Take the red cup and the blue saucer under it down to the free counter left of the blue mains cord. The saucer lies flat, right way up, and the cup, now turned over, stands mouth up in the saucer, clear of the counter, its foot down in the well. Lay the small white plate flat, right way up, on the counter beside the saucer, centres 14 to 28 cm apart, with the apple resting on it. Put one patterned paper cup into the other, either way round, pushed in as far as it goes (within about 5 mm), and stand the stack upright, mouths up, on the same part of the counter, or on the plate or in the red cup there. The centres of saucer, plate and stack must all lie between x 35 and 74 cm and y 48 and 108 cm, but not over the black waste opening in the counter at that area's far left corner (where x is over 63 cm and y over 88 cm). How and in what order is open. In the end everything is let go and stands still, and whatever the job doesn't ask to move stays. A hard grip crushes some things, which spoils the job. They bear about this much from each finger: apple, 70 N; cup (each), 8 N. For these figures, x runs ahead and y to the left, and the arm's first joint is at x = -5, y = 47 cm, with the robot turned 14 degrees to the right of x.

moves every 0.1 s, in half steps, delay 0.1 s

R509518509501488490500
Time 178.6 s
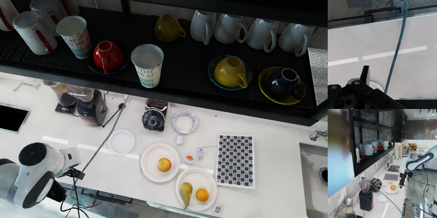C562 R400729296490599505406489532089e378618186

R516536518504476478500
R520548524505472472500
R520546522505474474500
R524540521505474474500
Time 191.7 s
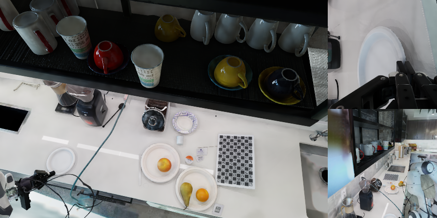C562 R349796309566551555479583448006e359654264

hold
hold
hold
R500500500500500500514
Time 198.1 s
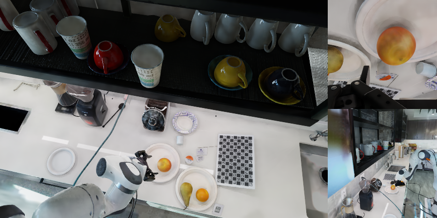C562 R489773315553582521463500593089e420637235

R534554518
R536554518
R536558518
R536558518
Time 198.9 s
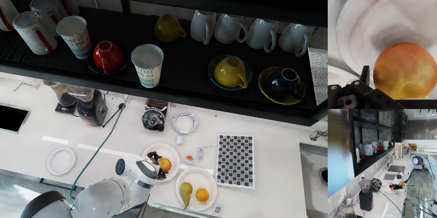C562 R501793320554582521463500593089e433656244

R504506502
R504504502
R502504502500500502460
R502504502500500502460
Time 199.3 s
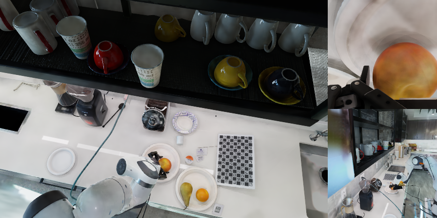C562 R502794320553582521463500593085e434657245

R502502500500500500460
R502502500500500500460
R500504500500500500460
R500504500500500502460
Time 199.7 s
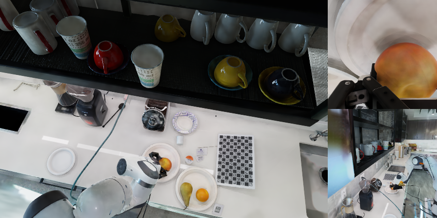C562 R502794320553582521463500593069e434657245

R500504500500500500460
hold
hold
hold
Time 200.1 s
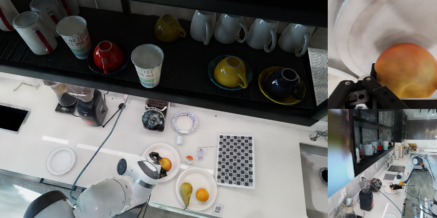C562 R502794320553582521463500593069e434656244

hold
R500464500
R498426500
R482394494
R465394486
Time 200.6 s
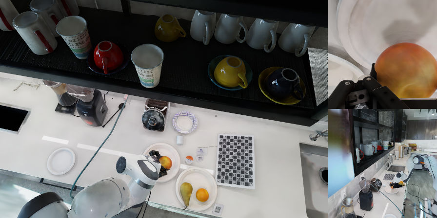C562 R502781321554581522463500593068e429649241

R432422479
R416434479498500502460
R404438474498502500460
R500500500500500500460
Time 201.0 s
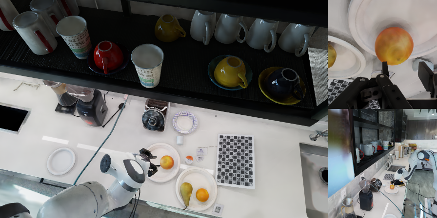C562 R488768318553582522462500593040e421638235

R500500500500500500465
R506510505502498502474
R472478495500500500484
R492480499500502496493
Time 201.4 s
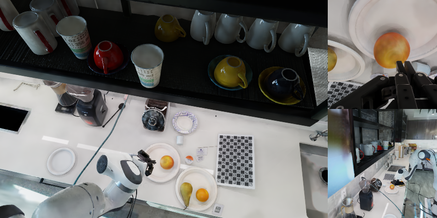C562 R486766317553582522462499593000e419636234

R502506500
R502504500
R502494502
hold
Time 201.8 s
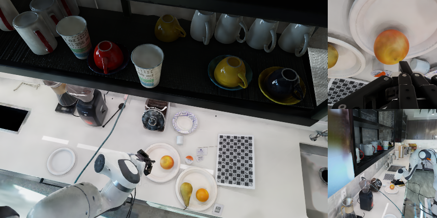C562 R486767318553582522463499593000e418635234

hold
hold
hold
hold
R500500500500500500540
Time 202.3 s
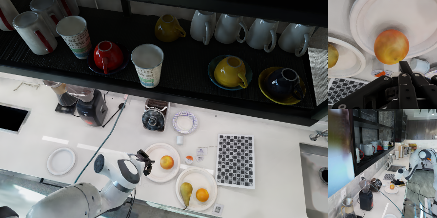C562 R486767317553582522463499593000e417634234

R500500500500500500540
R500500500500500500540
R500500500500500500540
R500500500500500500540
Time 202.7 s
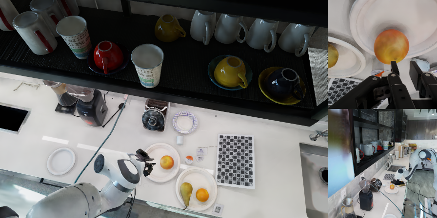C562 R486767317553582522463499593026e417634234

R500500500500500500540
R500500500500500500540
R500500500500500500540
R500500500500500500531
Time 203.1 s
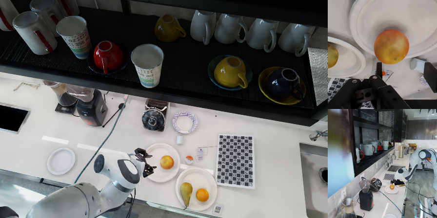C562 R486767317553582522463499593067e417634234

R500500500500500500522
R500500500500500500513
hold
hold
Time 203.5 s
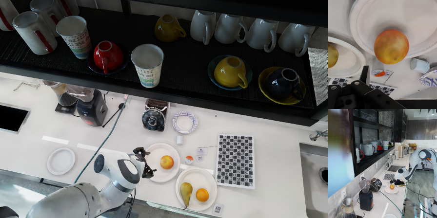C562 R486767317553582522463499593089e418635234

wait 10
R516520504
R531540509
R541554512
R541552514
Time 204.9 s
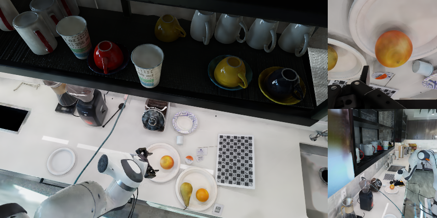C562 R491774318553582521463500593089e422639237

R537544512
R537546512
R535550514
R537550516
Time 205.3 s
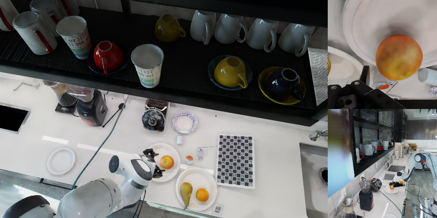C562 R497782320553582521463500593089e428648241

R533546515
R531542513
R521530508
R513520507
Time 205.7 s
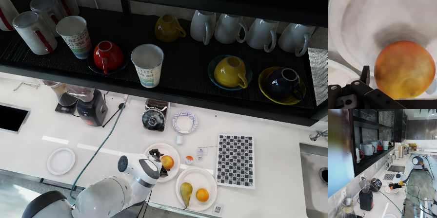C562 R504792323553582521463500593089e434656244

R508510505
R506506503
R504504500
R502502500
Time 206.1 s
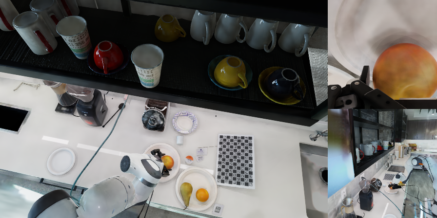C562 R505794324553582521463500593089e435659245

R502500500500498500460
R500502500500498500460
R502502500500500502460
R502500500500500502460
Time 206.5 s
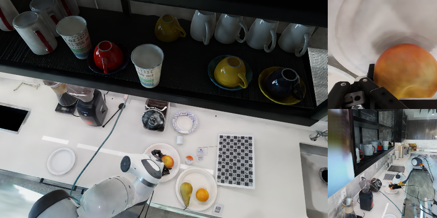C562 R505794324553582522463499593073e435660245

R500504498498500500460
R500502498500500500460
R500502498500500500460
hold
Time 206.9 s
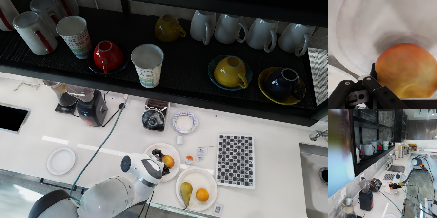C562 R506794324553582522462499593069e435659245

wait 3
R498466498
R498430498
R486398495
R473398491
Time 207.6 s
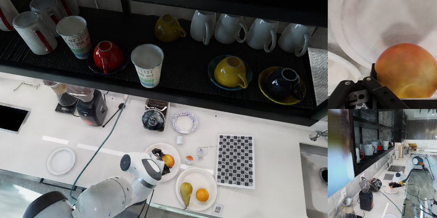C562 R506786324553582522462499593069e433654243

R447426483
R438440480
R438450480
R443456482
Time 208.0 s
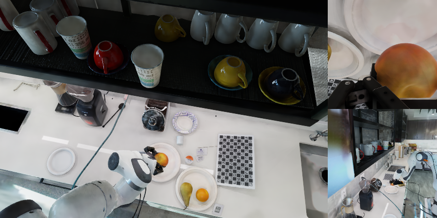C562 R494770320552582522462499593069e423640236

R447462483
R447462483
R447458483
R447458485
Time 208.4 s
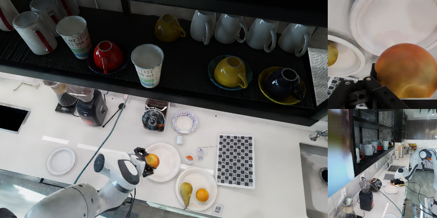C562 R485764317552582522462499593069e416633232

R445462482
R447462483
R448460481
R447460483
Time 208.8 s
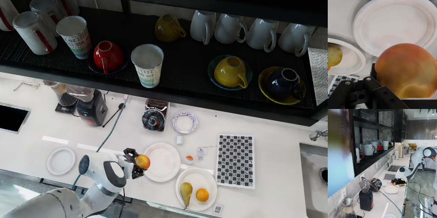C562 R472756313552582522462499593069e406626225

R445460482
R445462482
R469474489
R490488495
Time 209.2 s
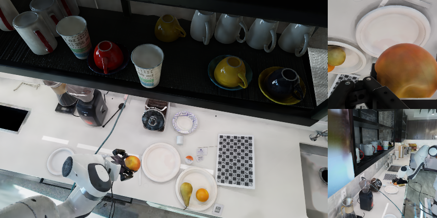C562 R463750311552582522462499593069e398622220

R506498501
R502498502
R500494502
R500494502
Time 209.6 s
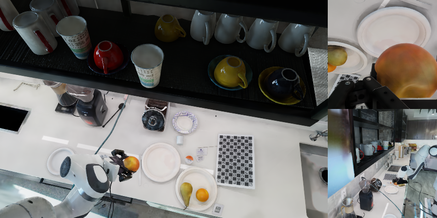C562 R463750310552582522463500593069e397621219

R500496502
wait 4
R496500502e500500502
R483504510e498500504
R464510520500496502490e497502510
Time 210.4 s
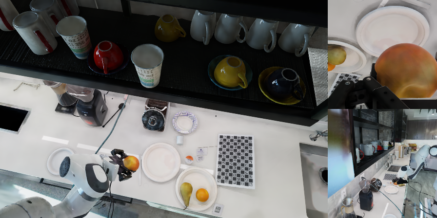C562 R462750311552582522462499592069e397621220

R445516531500492502490e496504516
R432522537500490504490e494504521
R420524540500488502490e491506525
R405528545500488502490e487506529
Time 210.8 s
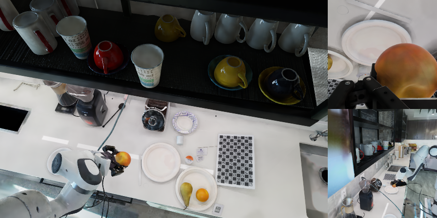C562 R450753318549583525456499590069e395622222

R395528544500486502490e483508530
R387530541500484502490e478508534
R380532534500484502490e473508533
R375534528500484502490e467510533
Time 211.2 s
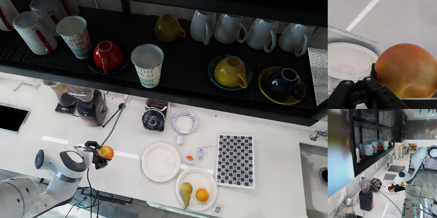C562 R426759326544584531446498584069e391623228

R371534523500482500490e461510532
R374530515500482498490e457510530
R374530509500484498490e451510525
R379528502500484498490e448510521
